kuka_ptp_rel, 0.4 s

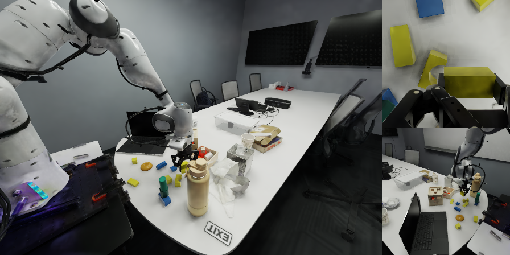R joints 19 50 -27 -121 57 158 54, 508 -132 78, 1 -2 -100, 95 -33 1, 59. Camera 189 -573 584, 57 69 -44, 77 -64 -1

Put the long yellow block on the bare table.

PTP_REL {A1 -11.06, A2 -3.68, A3 16.82, A4 -9.86, A5 9.64, A6 14.60, A7 -27.83}
GRIP(19.3)
